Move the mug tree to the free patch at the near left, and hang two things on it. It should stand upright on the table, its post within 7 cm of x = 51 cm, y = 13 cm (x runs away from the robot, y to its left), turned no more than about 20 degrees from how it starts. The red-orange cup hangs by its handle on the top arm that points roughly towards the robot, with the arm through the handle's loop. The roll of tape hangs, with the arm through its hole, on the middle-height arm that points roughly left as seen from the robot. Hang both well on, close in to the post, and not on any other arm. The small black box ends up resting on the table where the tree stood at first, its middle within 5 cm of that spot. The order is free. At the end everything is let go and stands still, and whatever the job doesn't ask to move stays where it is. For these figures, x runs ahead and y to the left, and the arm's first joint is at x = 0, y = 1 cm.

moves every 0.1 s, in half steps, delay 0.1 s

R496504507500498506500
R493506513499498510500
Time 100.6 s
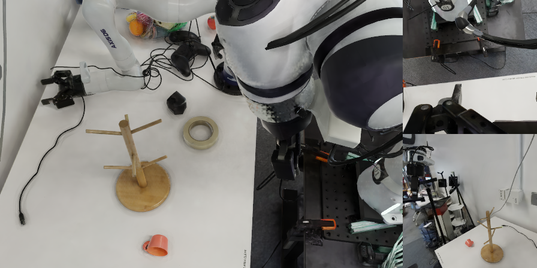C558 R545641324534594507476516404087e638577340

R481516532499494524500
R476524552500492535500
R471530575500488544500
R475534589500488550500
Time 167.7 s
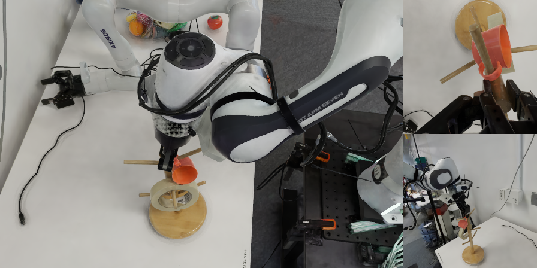C558 R487685340483598504484501401023e609578345

R561502464499502507490
R554504468499502507490
R549504471499502507490
R543504474499502507490
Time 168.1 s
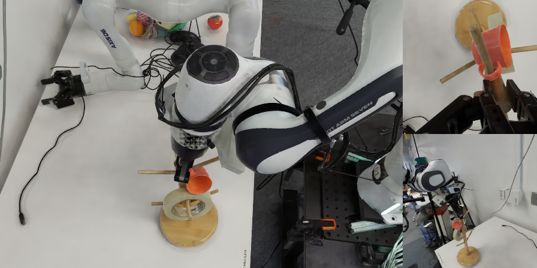C558 R494685336483598504484501401023e615577344

R536504479499502507490
R531506482499502507490
R526508484499502507490
R521508487499502507490
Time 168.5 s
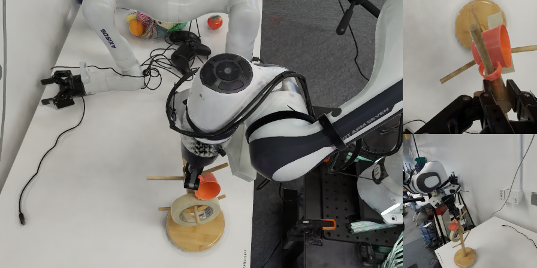C558 R498687333483598504484501401023e618577344

R518510489499502507490
R514510491499502507490
R511510494499502507490
R508510494499500507490
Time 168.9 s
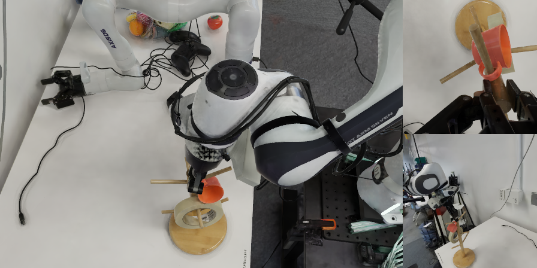C558 R500688332483598504484501401023e619577344

R507506496499500507490
R507506496499500507490
R507504496499500507490
R507504496500500506490
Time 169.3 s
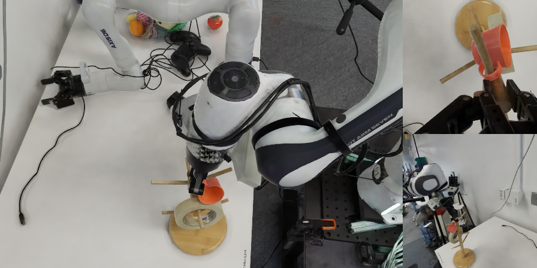C558 R499689332482598504484501401023e619577344

R507504496
R507504496
R508504497
R507502498
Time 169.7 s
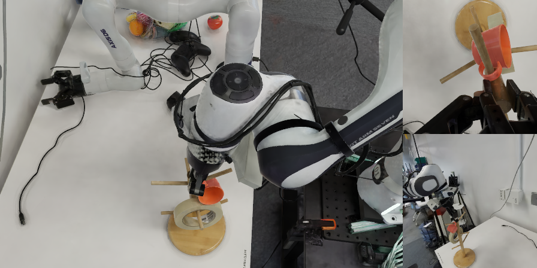C558 R500689332481598504484501401023e619577344

R506502500
hold
hold
hold
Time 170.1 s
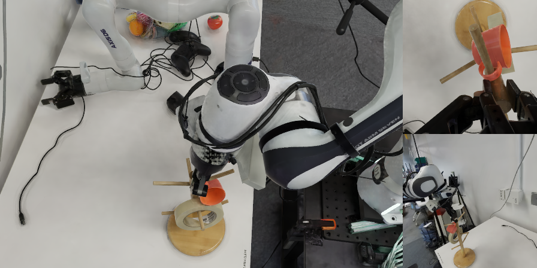C558 R501689331480598504484501401023e621576344

hold
R497502500500500500539
R499502501500500500539
R497502500500500500539
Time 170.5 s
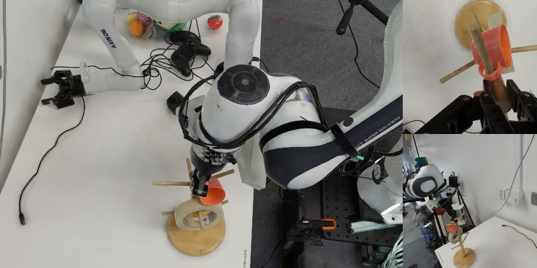C558 R500689331479598504484500401033e621576344

R500502500499500499529
R500502500499500499520
R500502503499500499510
hold
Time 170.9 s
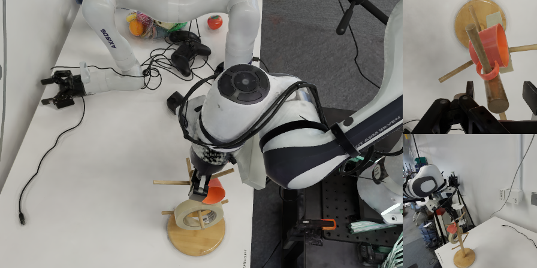C558 R500689332479598504484500401062e621576344

hold
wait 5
R503494497
R504484496
R508458500501502501500
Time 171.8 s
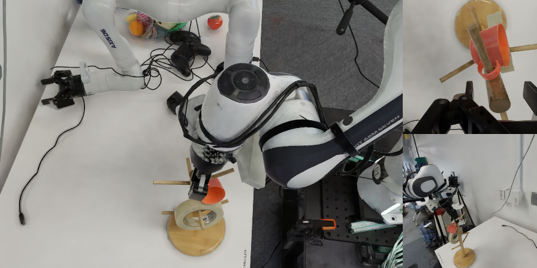C558 R500689332479598504483500401062e622576344

R511432502503506503500
R507414525506516508500
R502404548510528512500
R493430575512534514525
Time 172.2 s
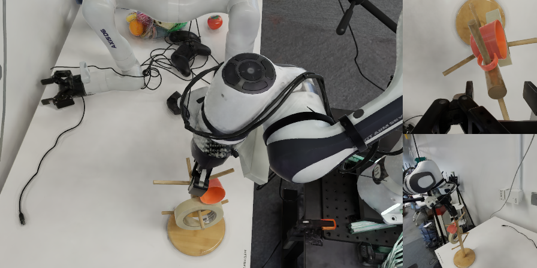C558 R500679334475597506477500403063e626576344

R485460595513534512525
R481486603513534512523
R479510601513532509513
R475524597510530510500
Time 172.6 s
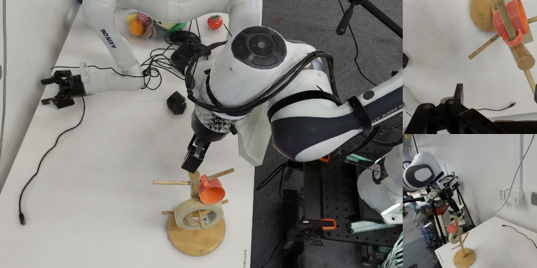C558 R498675347473595514463503407087e629576344

R473538593509528511500
R475536570507520510500
R477542569506520508500
R478546570506520508500
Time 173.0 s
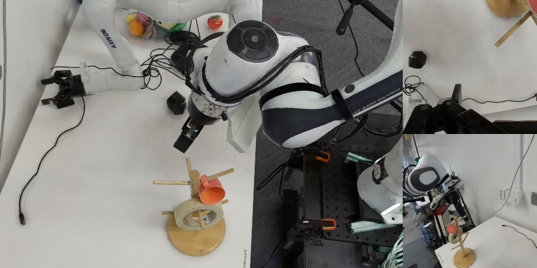C558 R496680360471594520452504412087e624576345

R479552579506522508500
R482544566506518505500
R482550566506518505500
R481552567504520507500
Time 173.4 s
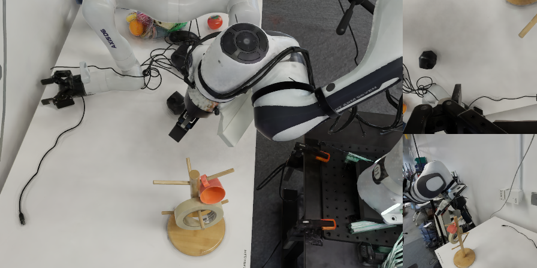C558 R494686370472593524444505417087e618577347

R480558574506522508500
R484550561504518507500
R484554561504518507500
R481558561504520507500
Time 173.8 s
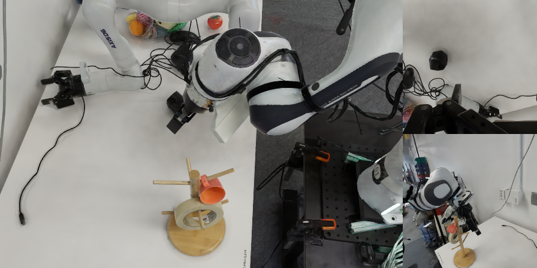C558 R494693379472592528437505422087e613577349

R478562570504522507500
R478552556502518507500
R475556559502518507500
R472560562503520508500
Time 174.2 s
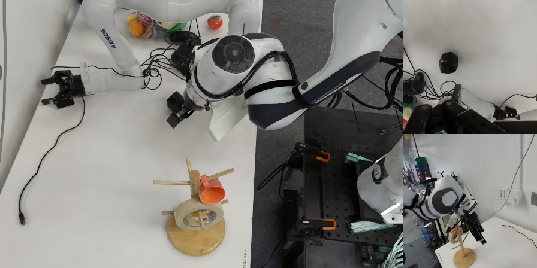C558 R494701387474591532430505429087e606579352

R473566567504522507500
R474556555504518507500
R472562556502518507500
R471564558503520508500
